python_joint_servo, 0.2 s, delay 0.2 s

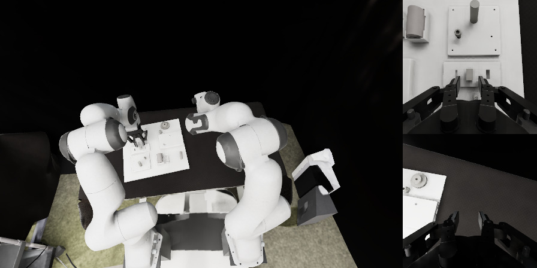R joints 17 15 0 -128 7 168 -55, 619 -71 178, 40 14 -91, 34 -94 0, 36. L joints 19 35 -13 -108 8 122 128, 537 314 41, -34 -6 -94, -16 99 0, 34. Camera -175 -33 1194, 55 -3 -83, -6 -100 -1
right.servo_j([0.297, 0.264, -0.005, -2.238, 0.122, 2.938, -0.954])
right.gripper.move(0.036)
left.servo_j([0.340, 0.613, -0.230, -1.884, 0.135, 2.128, 2.229])
left.gripper.move(0.034)

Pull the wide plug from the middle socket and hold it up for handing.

right.servo_j([0.348, 0.244, -0.019, -2.271, 0.087, 2.959, -0.899])
left.servo_j([0.340, 0.613, -0.230, -1.885, 0.135, 2.130, 2.229])
left.gripper.move(0.000)
